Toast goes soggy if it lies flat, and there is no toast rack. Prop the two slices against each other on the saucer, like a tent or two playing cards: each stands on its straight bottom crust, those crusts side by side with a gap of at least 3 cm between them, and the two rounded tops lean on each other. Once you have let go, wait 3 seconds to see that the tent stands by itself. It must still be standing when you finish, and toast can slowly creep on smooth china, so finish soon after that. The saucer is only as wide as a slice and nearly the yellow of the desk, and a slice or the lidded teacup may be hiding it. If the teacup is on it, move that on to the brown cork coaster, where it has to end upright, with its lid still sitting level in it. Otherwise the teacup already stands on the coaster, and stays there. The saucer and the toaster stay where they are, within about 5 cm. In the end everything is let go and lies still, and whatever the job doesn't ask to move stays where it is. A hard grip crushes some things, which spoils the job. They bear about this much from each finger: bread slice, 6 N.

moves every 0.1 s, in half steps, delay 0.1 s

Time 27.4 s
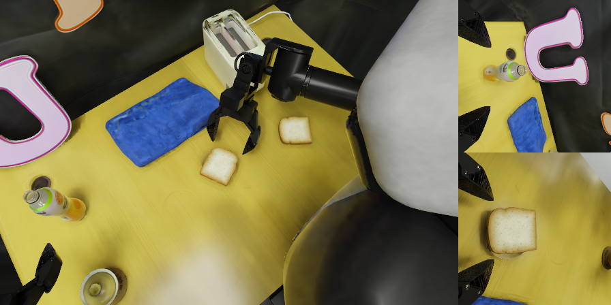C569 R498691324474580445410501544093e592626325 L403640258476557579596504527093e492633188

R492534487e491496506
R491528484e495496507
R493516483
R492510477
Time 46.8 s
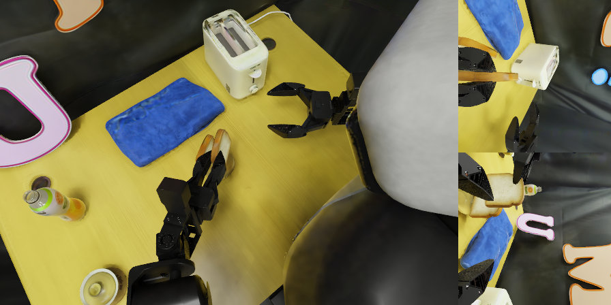C569 R523655342400505504504499600092e643622284 L494659310531531590595484473010e494623170

R566488541 L496564414500518524500
R550492530 L498552436499512516500
R525498513 L497522469502506508500
R510502502 L497512486
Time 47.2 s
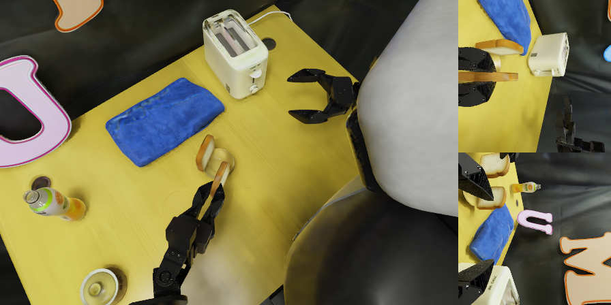C569 R535653350400506505505499600092e647619284 L493670295536535587592499462010e492615161

R502502497
hold
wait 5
L508504520
L515508537
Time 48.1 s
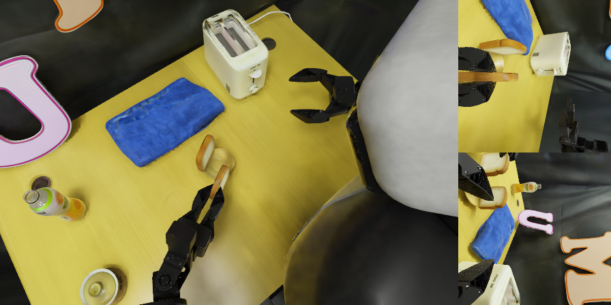C569 R535653350400506505505499600092e648618284 L493670294536535586592500461010e492614161

L527510560499502497500
L531512571
L530512569
L527516560
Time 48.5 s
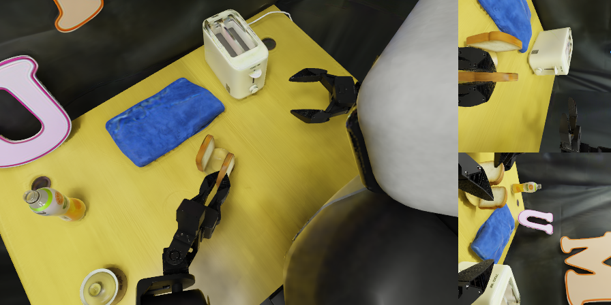C569 R535653350400506505505499600092e648618284 L498674306537536586592499461010e491621169

L516520536
L509518518
L503510507500500500520
L501502506500500500520
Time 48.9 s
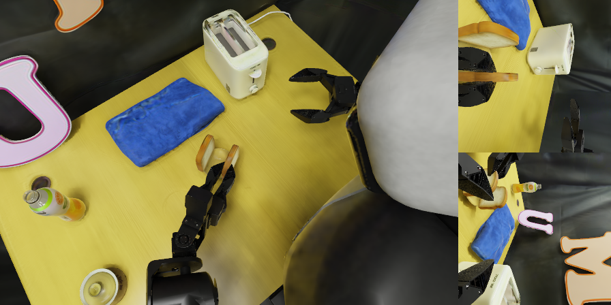C569 R535653350400506505505499600092e648618284 L500677312537536586592499460012e492626175

L501498503500500500516
L502500501500500500507
hold
hold
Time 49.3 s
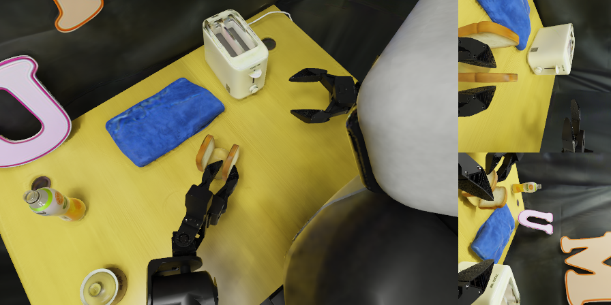C569 R535653350400506505505499600092e648618284 L500678312537536586592499460029e492626175

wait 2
L491490482
L483482461
L471480451499500502508
L467480450497500501508
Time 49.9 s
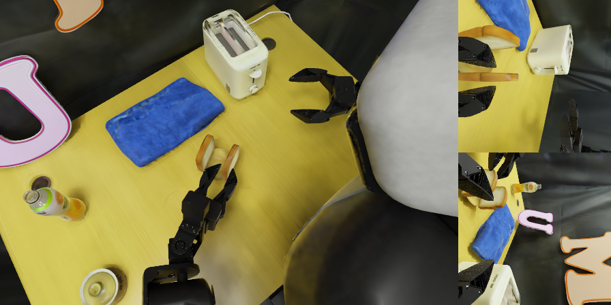C569 R535653350400506505505499600092e648618284 L498675307537536586592499460031e491623172

L465484470496500502525
L465490490495500504521
L468490500495500504534
L467488502495500504525
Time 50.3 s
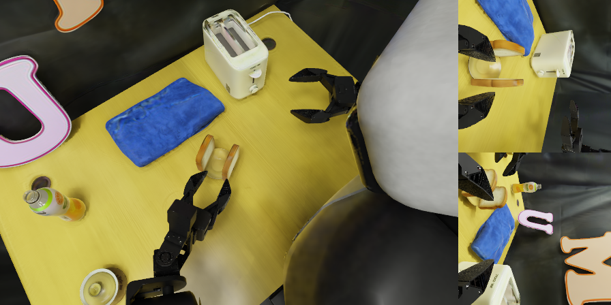C569 R535653350400506505505499600092e648618284 L493673302537538585592499460051e489620167

L469490503496500502534
L468490504496500502524e491502506
L482494502498500503515
L491494503501498503506
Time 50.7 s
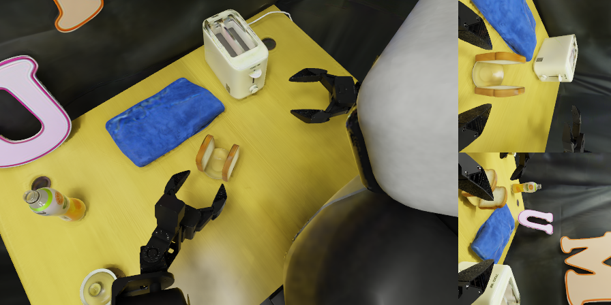C569 R535653350400506505505499600092e648618284 L487671303536542583592499460089e486619168

hold
hold
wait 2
L506504512505506511500
L516506526508512520500
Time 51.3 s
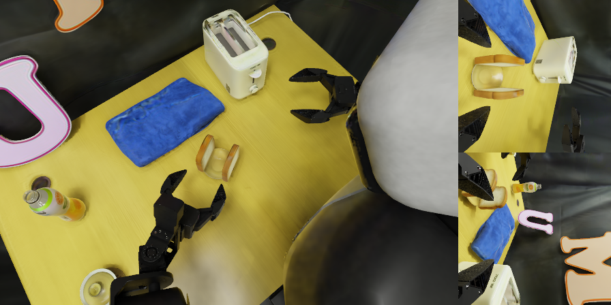C569 R535653350400506505505499600092e648618284 L486671303536542583592500461092e486619168

L525506537509512518500
L525504544507508515500
L526504547504504508500
L525504549
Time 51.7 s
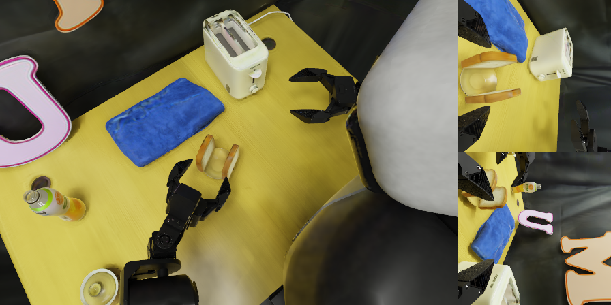C569 R535653350400506505505499600092e648618284 L490672311535542583588515455092e484623174

L521504544
L519502540
L505500525
L491500513
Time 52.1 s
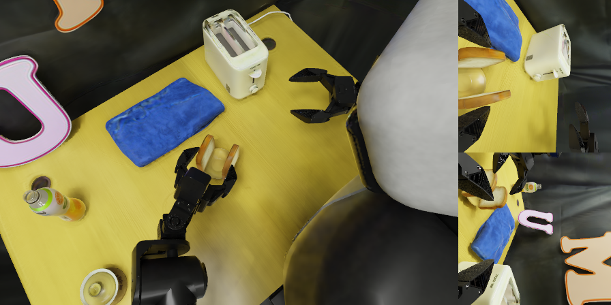C569 R535653350400506505505499600092e648618284 L493673319535542584588516455092e485627180

L489508505493492483500
L496512502485484465500
L502508501490488476487
L502500501499496494487e518506503
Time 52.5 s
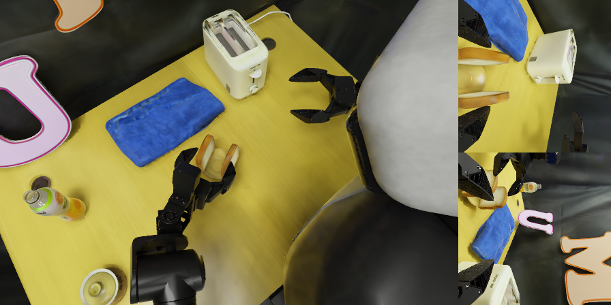C569 R535653350400506505505499600092e648618284 L492675320536542583592501460092e487629182

L503498499500500500479
L503498499500500500484
L500498500500500500481
L500500500500500500487
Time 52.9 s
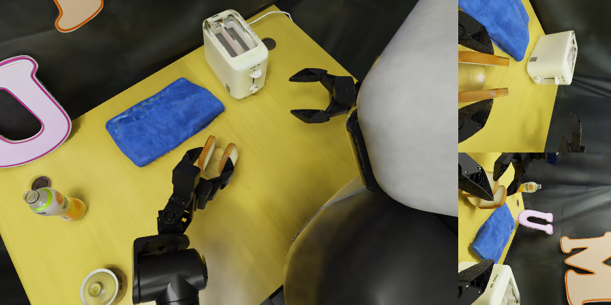C569 R535653350400506505505499600092e648618284 L493674320536542583592500461070e489630183

L500500500500500500483
L500500500500500500488
L500500500500500500484
L500500500500500500489
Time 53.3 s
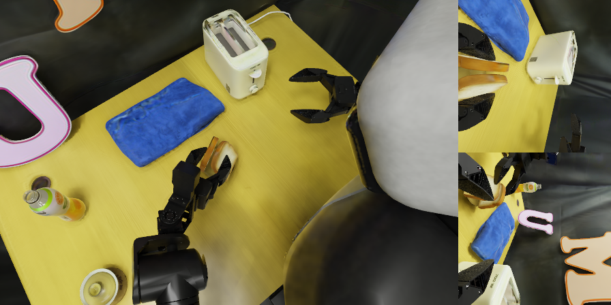C569 R535653350400506505505499600092e648618284 L493674320536542583592500461052e489629183

L500500500500500500487
L500500500500500500491
L500500500500500500490
L500500500500500500493
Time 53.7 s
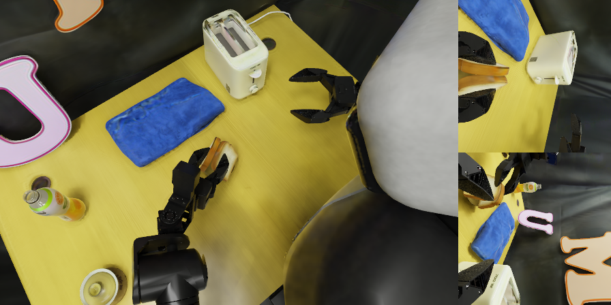C569 R535653350400506505505499600092e648618284 L493674320536542583592500461038e489629183

hold
hold
hold
hold
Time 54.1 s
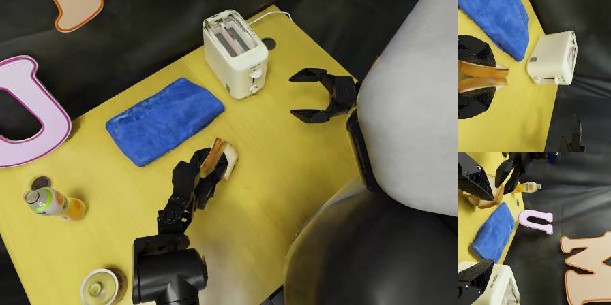C569 R535653350400506505505499600092e648618284 L493674320536542583592500461033e489629183

L503500499
L506500499
L504500498
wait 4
L500500500500500500508
L500500500500500500508
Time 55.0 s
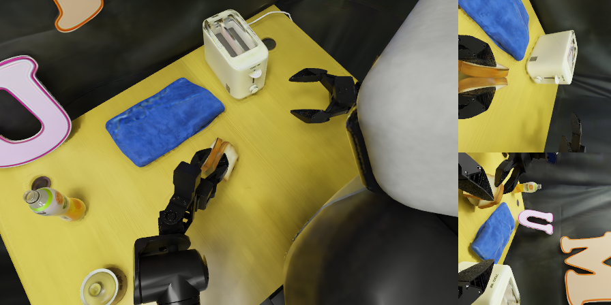C569 R535653350400506505505499600092e648618284 L493674319536542583592500461034e489629182

L500500500500500500518
L500500500500500500514
L495492487500500500518
L488482472500500500512
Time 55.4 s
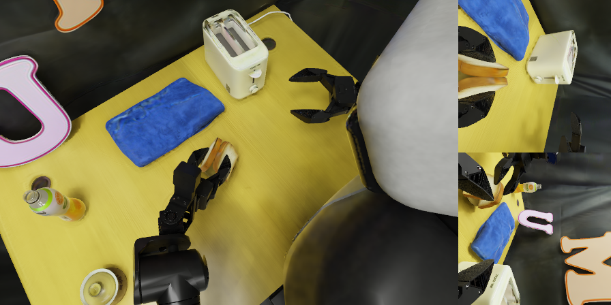C569 R535653350400506505505499600092e648618284 L493674319536542583592500461050e489629181

L480472455500500500519
L476468444500500500515
L471464436500500500523
L468462434500500500517
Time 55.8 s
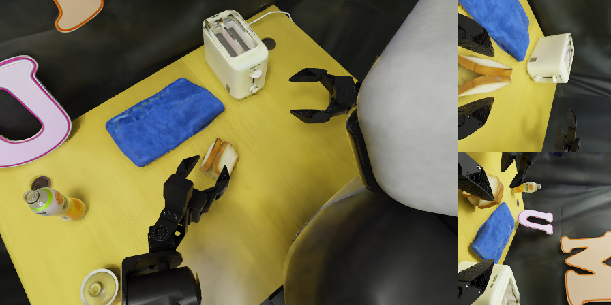C569 R535653350400506505505499600092e648618284 L490669312536542583592499461068e489625175

L473468445499500502519
L478476455499500502512
L488488475500500500507
L494498491e509498494
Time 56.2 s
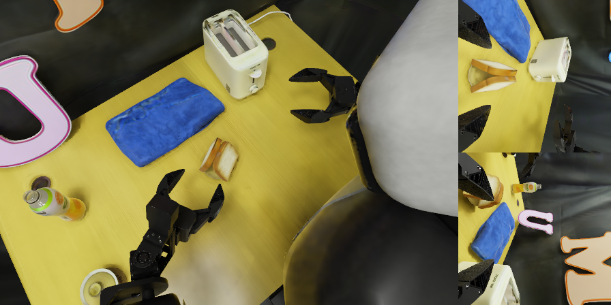C569 R535653350400506505505499600092e648618284 L486663301536542583592500460090e488618166

hold
hold
hold
hold
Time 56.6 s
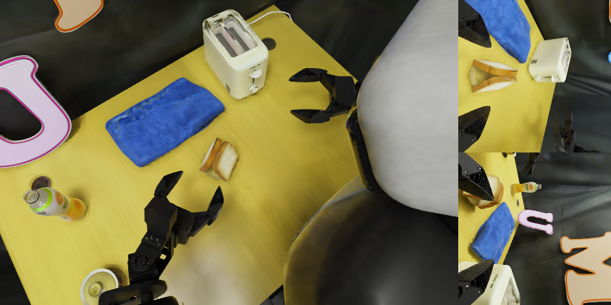C569 R535653350400506505505499600092e648618284 L485662300536542583592500460092e489618165

hold
hold
hold
hold
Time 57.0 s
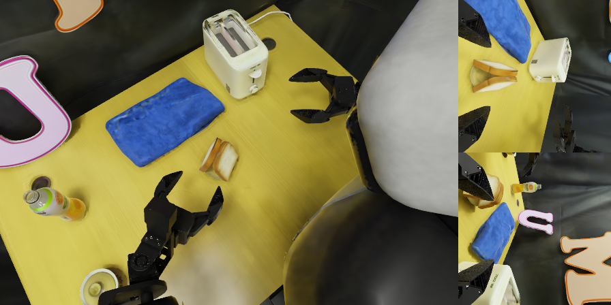C569 R535653350400506505505499600092e648618284 L485662300536542583592499460092e489618165

hold
hold
hold
hold
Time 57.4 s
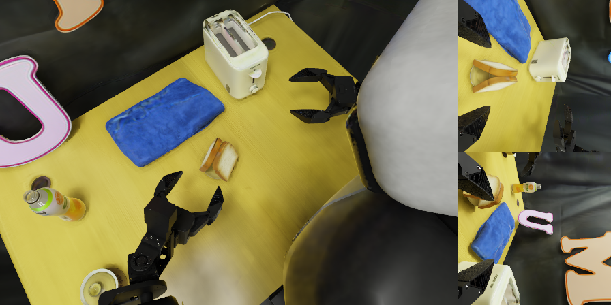C569 R535653350400506505505499600092e648618284 L485662300536542583592500460092e489618165

hold
hold
hold
hold
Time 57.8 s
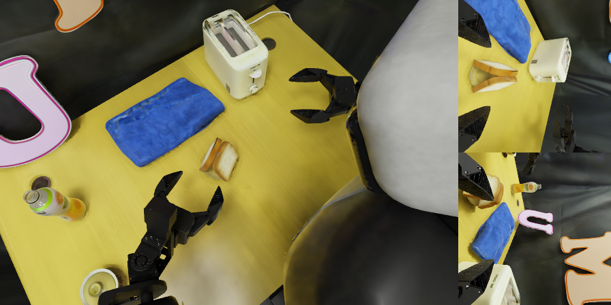C569 R535653350400506505505499600092e648618284 L485662300536542583592500460092e489618165

hold
hold
hold
hold
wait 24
done
